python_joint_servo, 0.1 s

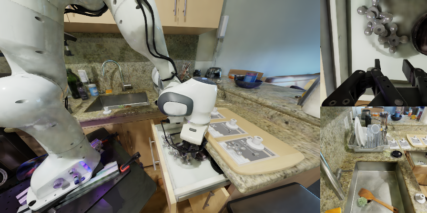R joints -17 20 -25 -140 22 155 60, 335 -345 129, 0 1 -100, 84 -54 -1, 40. Camera 41 -440 534, 66 60 -46, 66 -75 -2
arm.servo_j([-0.303, 0.346, -0.443, -2.437, 0.381, 2.712, 1.046])
arm.gripper.move(0.040)

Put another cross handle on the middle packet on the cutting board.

arm.servo_j([-0.320, 0.359, -0.430, -2.419, 0.391, 2.724, 1.009])
